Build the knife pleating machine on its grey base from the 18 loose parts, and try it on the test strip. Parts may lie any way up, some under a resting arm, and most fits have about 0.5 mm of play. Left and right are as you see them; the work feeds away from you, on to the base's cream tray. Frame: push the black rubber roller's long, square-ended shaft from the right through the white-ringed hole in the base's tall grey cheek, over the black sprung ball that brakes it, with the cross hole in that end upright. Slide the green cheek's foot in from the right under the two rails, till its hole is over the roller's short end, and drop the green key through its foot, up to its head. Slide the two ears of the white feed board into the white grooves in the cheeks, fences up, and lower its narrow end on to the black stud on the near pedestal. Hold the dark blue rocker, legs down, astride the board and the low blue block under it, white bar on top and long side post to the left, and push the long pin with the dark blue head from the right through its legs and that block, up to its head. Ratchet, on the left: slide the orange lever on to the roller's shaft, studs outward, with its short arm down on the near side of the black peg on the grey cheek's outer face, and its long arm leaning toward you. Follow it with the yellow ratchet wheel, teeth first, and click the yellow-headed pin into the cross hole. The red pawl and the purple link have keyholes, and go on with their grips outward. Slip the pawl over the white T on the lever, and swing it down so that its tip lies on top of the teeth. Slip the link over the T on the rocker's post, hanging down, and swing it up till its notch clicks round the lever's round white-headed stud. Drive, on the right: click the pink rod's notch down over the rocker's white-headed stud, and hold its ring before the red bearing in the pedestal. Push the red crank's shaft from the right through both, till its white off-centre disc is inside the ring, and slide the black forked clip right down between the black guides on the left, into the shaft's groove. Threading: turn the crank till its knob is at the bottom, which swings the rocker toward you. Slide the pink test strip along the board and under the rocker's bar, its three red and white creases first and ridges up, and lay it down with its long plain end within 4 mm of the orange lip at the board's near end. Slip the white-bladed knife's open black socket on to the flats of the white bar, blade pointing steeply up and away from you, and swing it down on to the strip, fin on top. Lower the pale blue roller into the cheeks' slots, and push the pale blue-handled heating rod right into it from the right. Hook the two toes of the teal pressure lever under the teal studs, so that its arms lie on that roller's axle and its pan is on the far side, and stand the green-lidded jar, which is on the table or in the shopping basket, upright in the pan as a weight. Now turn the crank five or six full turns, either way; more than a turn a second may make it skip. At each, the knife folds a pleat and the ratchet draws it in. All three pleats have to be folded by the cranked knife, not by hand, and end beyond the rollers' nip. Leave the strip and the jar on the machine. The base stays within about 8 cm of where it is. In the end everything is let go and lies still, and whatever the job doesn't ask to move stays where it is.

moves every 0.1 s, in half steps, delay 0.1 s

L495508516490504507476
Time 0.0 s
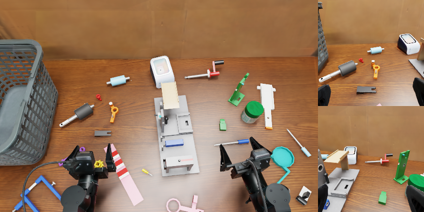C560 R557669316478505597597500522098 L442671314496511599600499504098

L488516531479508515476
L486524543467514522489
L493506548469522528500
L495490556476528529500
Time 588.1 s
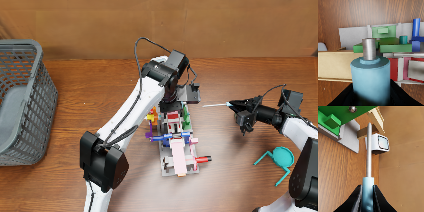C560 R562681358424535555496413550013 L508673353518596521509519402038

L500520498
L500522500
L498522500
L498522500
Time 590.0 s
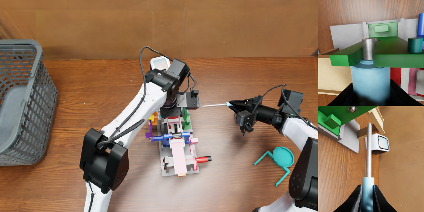C560 R562681358424535555496413550013 L507682352515597520509519402038

hold
L500500500500498500514
L500500500500498500511
L500502500500498500507
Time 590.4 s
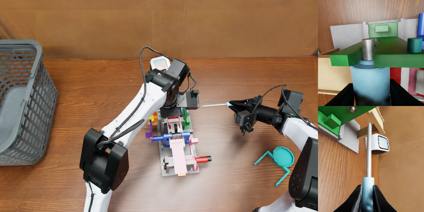C560 R562681358424535555496413550013 L507681352515597521508520402049

L500504500
L498508500
L498506500
L500506500
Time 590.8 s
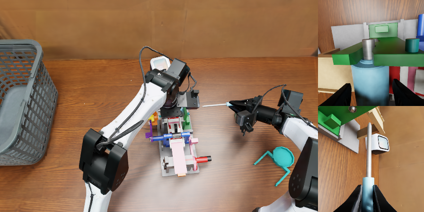C560 R562681358424535555496413550013 L507681352515597521509520402049

L500504502
L500504500
L500504500
L500504500
L500504500
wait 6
L496480494
L491456488
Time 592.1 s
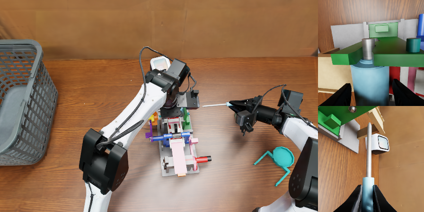C560 R562681358424535555496413550013 L507681352515597520509519402049

L496438494
L504418508510500493500
L509420514512500491500
L511430515510500493500
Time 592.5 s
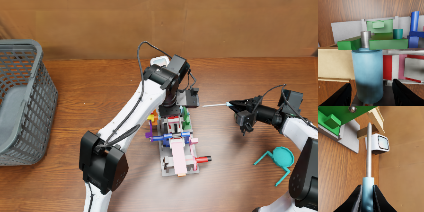C560 R562681358424535555496413550013 L506674351514597520509519402049

L511430515510500493500
L513440519510500493500
L513458517506500496500
L513466517
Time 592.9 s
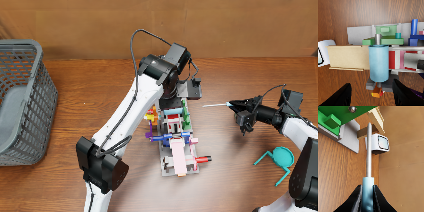C560 R562681358424535555496413550013 L507661352517595526510524403049

L511482513
L511494511
L506504506
L506506506
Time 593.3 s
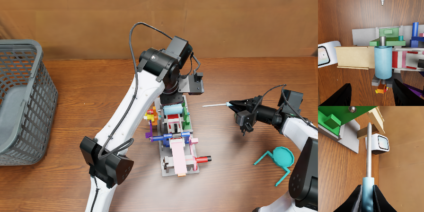C560 R562681358424535555496413550013 L508658353518595526510525404049

L504506506
L504508506
L504508504
L502504502
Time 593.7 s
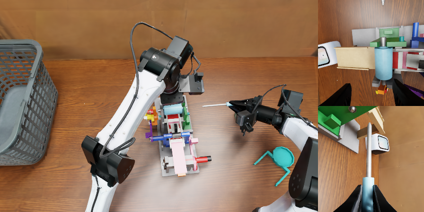C560 R562681358424535555496413550013 L508659354517595526510524404049

hold
hold
hold
R484500499
R468500498
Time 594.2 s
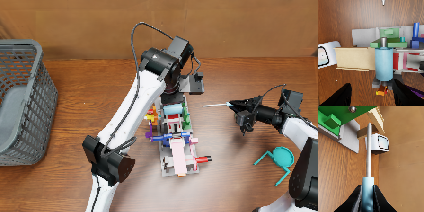C560 R561681358424535555496413549013 L508659354517595526510524404049

R458504492
R459516484492502502490
R469524486488506501490
R481524489488506501490
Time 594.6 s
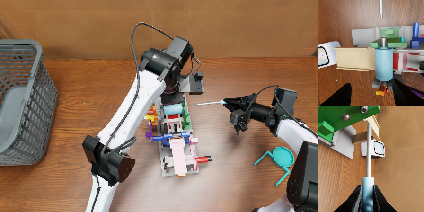C560 R555678358423532554495411546013 L508659354517595526510524404049

R485522491490506501490
R487520491492504498490
R483520489492504498490
R481518489494504498490
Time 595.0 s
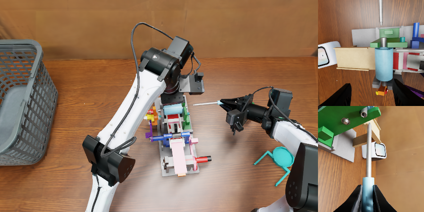C560 R552679358423533554496412548013 L508659354517595526510524404049

R483520489494504498490
R487522491492504498490
R493522490494504498490
R498520492494504498490
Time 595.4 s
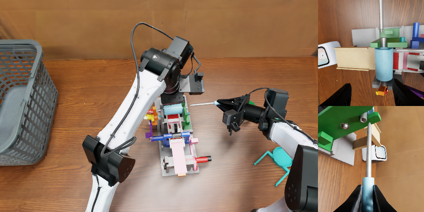C560 R549678358423533554496412548013 L508659354517595526510524404049

R500520492494504498490
R500518492496504498490
R500518492
R499518490
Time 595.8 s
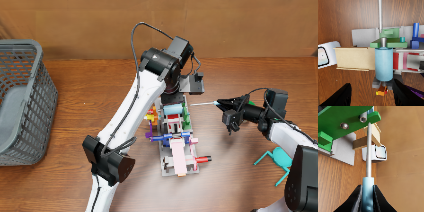C560 R549679358423533555496413548013 L508659354518595526510524403049

R500516492
R500510496
hold
hold
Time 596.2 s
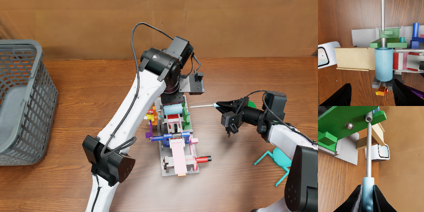C560 R549681357424535555496413550013 L508659354518595526510524403049

hold
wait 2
R494500500
R488500501
R490500501
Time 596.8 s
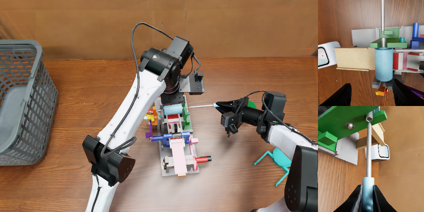C560 R549681357424535555496413549013 L508659354518595526510524403049

R490500501
R488500501
R490500499
R490502499
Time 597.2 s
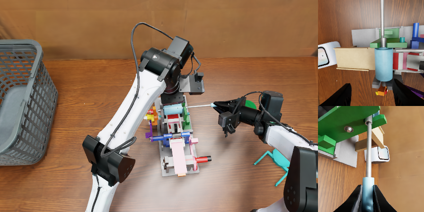C560 R546681357424535555496413549013 L508659354518595526510524403049

R490502501
R492502500
R488500499
R482500499
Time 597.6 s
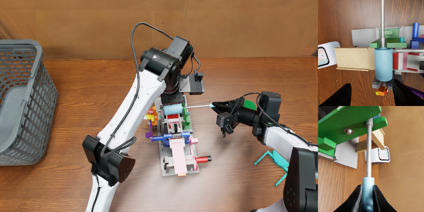C560 R546681357424535555496413549013 L508659354518595526510524403049

R484500501
R500500500500500500490
hold
hold
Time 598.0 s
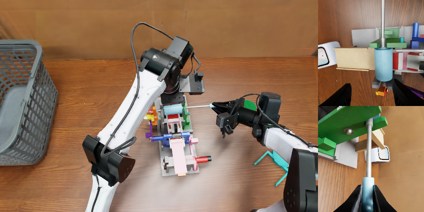C560 R546681356425535556497413549013 L508659354518595526510524403049

hold
R500500500
R500500500498496500490
R500500502
R500498504500494500490
R496494506502492500490
R490496505502492500490
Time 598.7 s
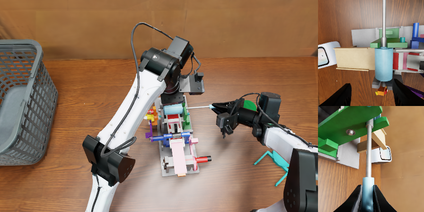C560 R545681356424536555496414551013 L508659354518595525510524403049

R486498503502494500490
R482500503
R480500501
R482500501
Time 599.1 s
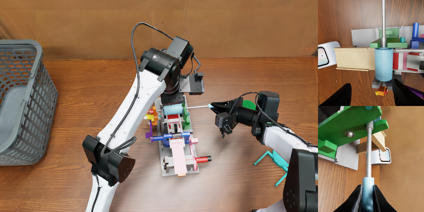C560 R544681356424536554494413550013 L508659354518595525510524403049

R488502501
R492504500
R496504500
R498504498
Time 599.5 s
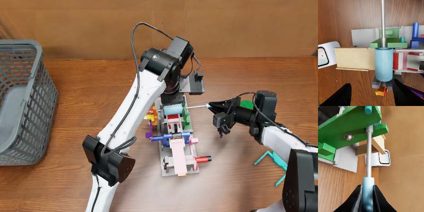C560 R542681356424536554494413549013 L508659354518595525510524403049

R498504498
R498504498
R498504500
R498504498
R498504498
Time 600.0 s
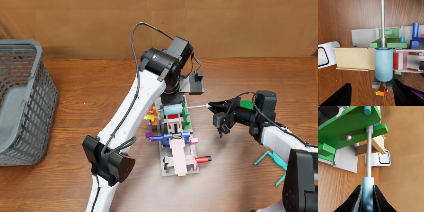C560 R542681356424536554494413550013 L508659354518595525510524403049

R498504500
R498504500
R498504500
hold
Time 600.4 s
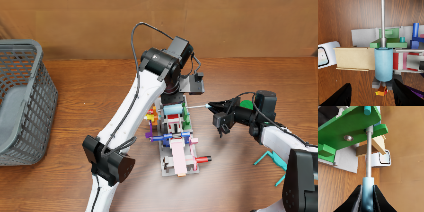C560 R542681356423536553495414550013 L508659354518595525510524403049

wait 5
R496498498
R490498497500496500490
R488498495
R484498495
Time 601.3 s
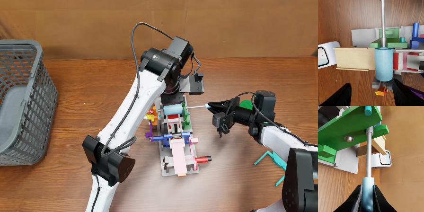C560 R541681356423536553495414550013 L508659354518595525510524403049

R480498493
R480498493
R479500491498496502490
R479500491
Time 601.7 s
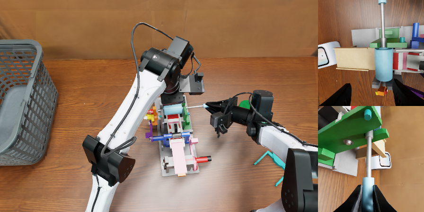C560 R539681356423536552494414550013 L508659354518595525510524403048

R479500489
R477500489
R475502487
R477502487
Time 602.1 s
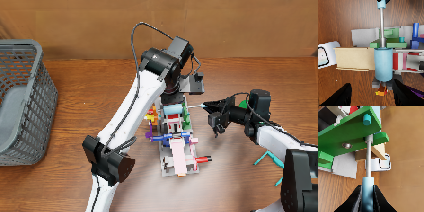C560 R537681357422536552493413549013 L508659354518595525510524403048

R477502487
R473502485
R473500485
R471500486
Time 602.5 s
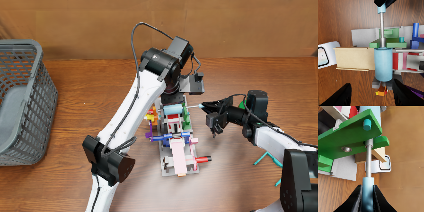C560 R535681356422535552494414550013 L508659354518595525510524403048

R471500486
R471498486
R469498486
R469498486
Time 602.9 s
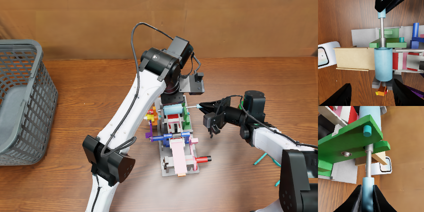C560 R533681356422535552495414551013 L508659354518595525510524403048

R469498486
R500500500500500500490
R500500500
hold
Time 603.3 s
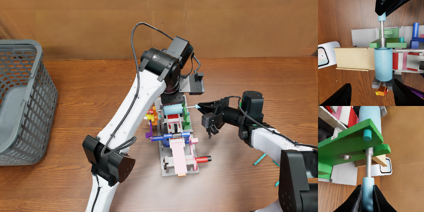C560 R532681356422535552495414551013 L508659354518595525510524403048

hold
R494498496
R490498493498502500490
R487498491
R481498491
R477498489
R479498489
R477496489
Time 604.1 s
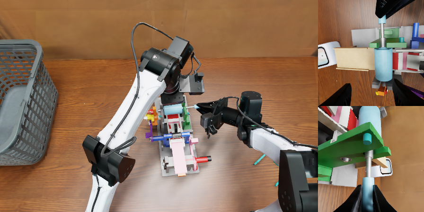C560 R531681356422535552495414551013 L508659354518595525510524403048

R475496489
R477496489
R477496489
R475496489500500498490
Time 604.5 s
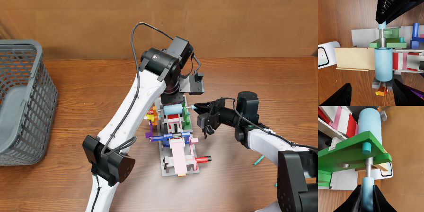C560 R528681355422535552495414551013 L508659354518595525510524403048

R477496489
R477496489
R475496487
R477496487502498500490
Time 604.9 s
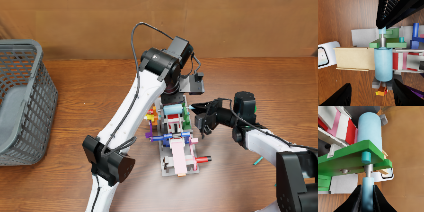C560 R526681355422536551495415552013 L508659354518595525510524403048

R481496489
R487496489
R489496489
R489496489
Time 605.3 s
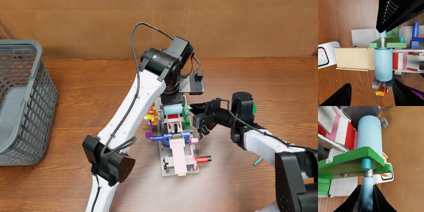C560 R525681355422536552495415552013 L508659354518595525510524403048

R489496489
R491496488
R491496490
R491496490
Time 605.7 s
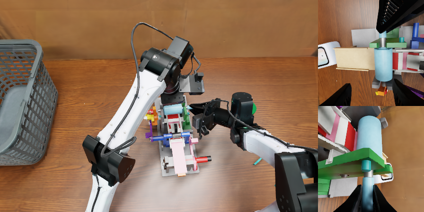C560 R525681355423536552495414551013 L508659354518595525510524403048

R493498490
R491498490
R496498494500498500518
R502500500500500500518
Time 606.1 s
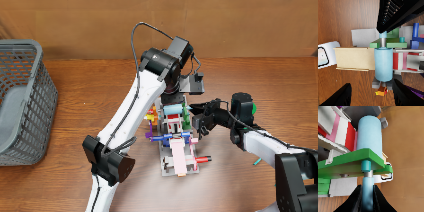C560 R524681354422536552495414551017 L508659354518595525510524403048

R506500504500502500514
R523502513500508498500
R525504515500510498500
R525502515500510498500
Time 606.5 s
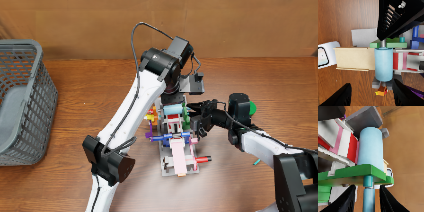C560 R522681353420535549494414551030 L508659354518595525510524403048

R525504515500510498500
R525504515500510498500
R523504515500508498500
R521504513500508498500
R517502511500506498500
R510502507
R504502506
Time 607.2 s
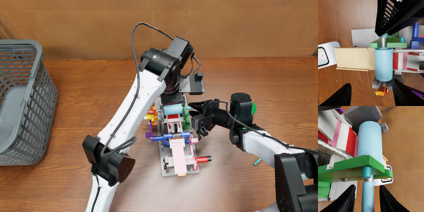C560 R524681354422535551495414551030 L508659354518595525510524403048

R502502504
hold
hold
R521492489500500500540
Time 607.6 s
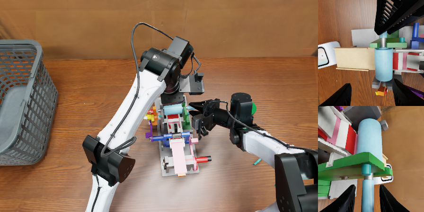C560 R524681354422535552495414551030 L508659354518595525510524403048

R541482476500500500540
R552468463504498500540
R548456453510494501528
R538470456504504506516
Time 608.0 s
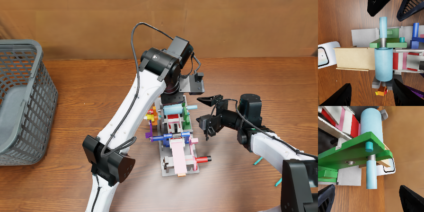C560 R533679352425538554497416554094 L508659354518595525510524403048

R534490462497518512500
R530506466487528519500
R537510472481536523500
R541512476477540523500
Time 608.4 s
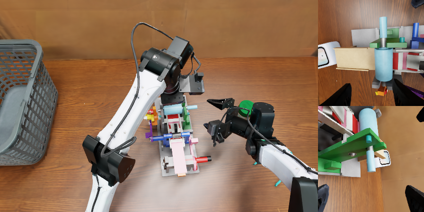C560 R540679346430534563508417555096 L508659354518595525510524403048

R545512478475544523500
R545512480477544523500
R547512481477546523500
R547512481477546523500
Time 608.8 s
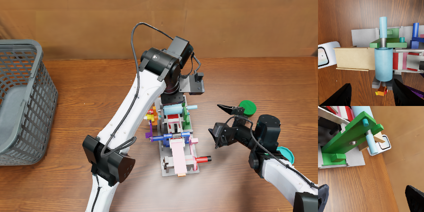C560 R547681343441535573529425559096 L508659354518595525510524403048

R549512481479546523500
R549512483481548523500
R549514483481548523500
R549514481481548525500
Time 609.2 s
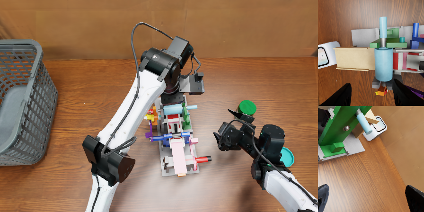C560 R554683340455538581549435558096 L508659354518595525510524403048

R553514481481548525500
R553518479479548525500
R551518479479548523500
R551516479479548523500
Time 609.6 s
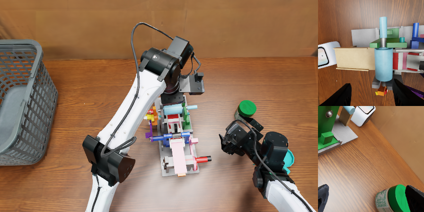C560 R562685337471543586568447550096 L508659354518595525510524403048

R551516479481548523500
R553516479483548521500
R553518479483548521500
R553518477483548521500
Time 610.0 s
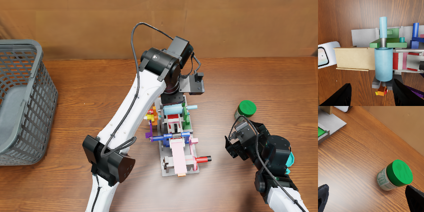C560 R569687334486550586583459538096 L508659354518595525510524403048

R553516477483548521500
R553512479485548521500
R551506483487550521500
R553498489491550521500
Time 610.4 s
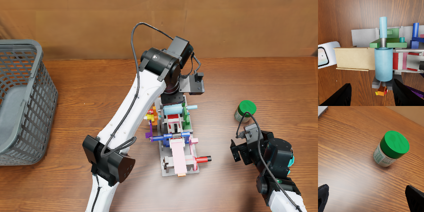C560 R576693328500561579594472521096 L508659354518595525510524403048

R554490493493550518500
R556484495493548518500
R554484495493548518500
R554486495493548516500
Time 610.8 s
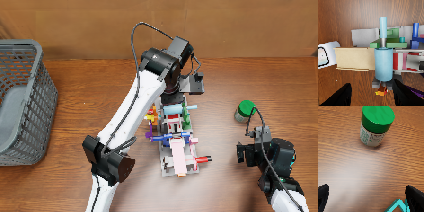C560 R584696324512569571599483500096 L508659354518595525510524403048

R552492495493548516500
R554494493491548517500
R554494493491548517500
R552492493491548517500
